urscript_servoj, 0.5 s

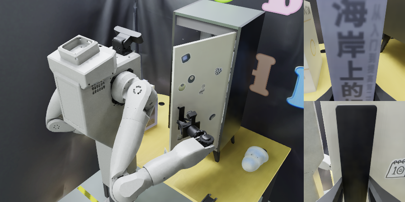R joints 55 -17 -53 135 -46 -8 89, 176 -328 510, 36 93 -5, 93 -36 0, 31. L joints -26 24 -24 -96 10 -26 -19, 409 168 137, 99 -14 -1, -14 -99 0, 34. Camera -845 -986 1461, 63 53 -56, 64 -77 0
servoj([0.9517, -0.3047, -0.9306, 2.3551, -0.8090, -0.1396, 1.5519]) # right
rq_move(166) # right
servoj([-0.4607, 0.4203, -0.4111, -1.6836, 0.1831, -0.4618, -0.3359]) # left
rq_move(158) # left

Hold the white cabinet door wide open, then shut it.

servoj([0.9394, -0.4313, -0.9770, 2.2081, -0.8670, -0.0964, 1.7319]) # right
rq_move(255) # right
rq_move(255) # left
